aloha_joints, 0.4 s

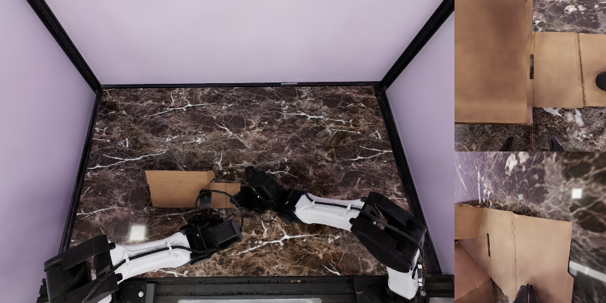R joints 57 123 67 10 -15 67, 276 40 14, 20 69 -69, -6 -70 -72, 2. L joints -67 103 52 -23 -34 -63, 218 124 36, 60 0 -80, 1 -100 1, 25. Camera 40 58 908, 42 0 -91, -1 -100 -1
[-1.173, 1.793, 0.913, -0.410, -0.591, -1.093, 0.27, 0.996, 2.151, 1.173, 0.180, -0.257, 1.170, 0.02]

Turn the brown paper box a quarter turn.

[-1.268, 1.681, 0.970, -0.642, -0.607, -1.207, 0.28, 0.995, 2.156, 1.178, 0.167, -0.260, 1.171, 0.03]
